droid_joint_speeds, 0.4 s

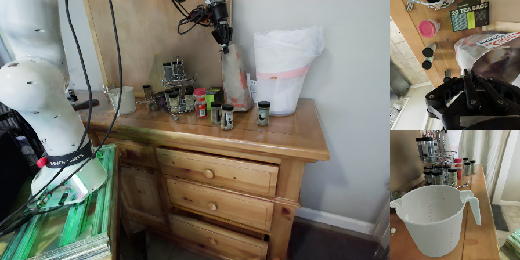R joints 2 15 21 -93 -20 108 88, 627 182 273, 15 -19 -97, 85 53 2, 7. Camera 216 -591 348, 26 85 -45, 94 -33 -9

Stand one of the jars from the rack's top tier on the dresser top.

[0.01, 0.00, 0.00, 0.00, 0.00, 0.00, 0.02, 1.00]
